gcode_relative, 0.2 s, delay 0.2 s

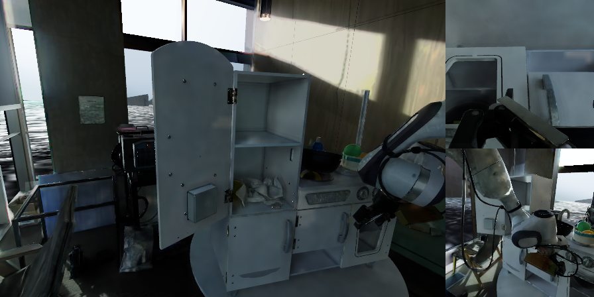R 429 -273 325, 38 -9 -92, 23 97 0, 88. Camera 56 496 746, 87 -45 -22, -45 -89 3

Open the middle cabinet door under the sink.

G91 G1 X28.6 Y-0.4 Z-9.2 A0.4 B1.5 C0.2 S36.1
